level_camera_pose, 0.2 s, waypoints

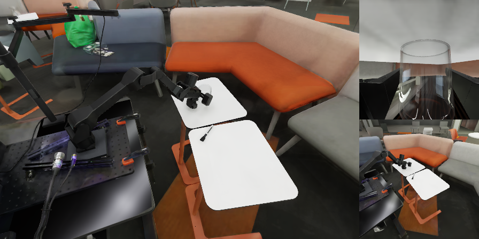R 121 660 873, 64 51 57, -66 -1 75, 80. Camera 700, -3 70 71, 100 4 0
R530665468564551557434499575080

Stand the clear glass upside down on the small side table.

R528664466564551557434499575086
